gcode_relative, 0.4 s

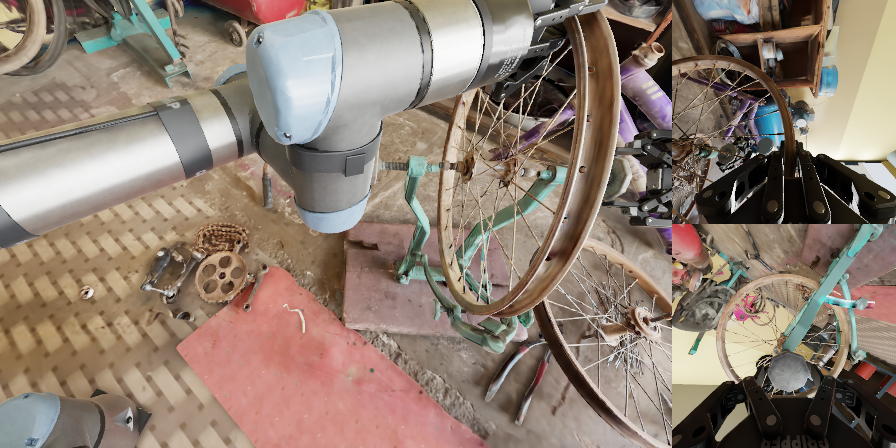R 591 -275 405, -26 97 0, -80 -21 -56, 76. L 551 -107 616, 73 -68 -5, 2 -6 100, 17. Camera 152 4 751, 54 19 -82, 33 -94 -1

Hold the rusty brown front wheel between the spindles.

T2 G91 G1 X-2.2 Y2.5 Z-0.1 A-0.2 B-0.4 C0.8 S0.2
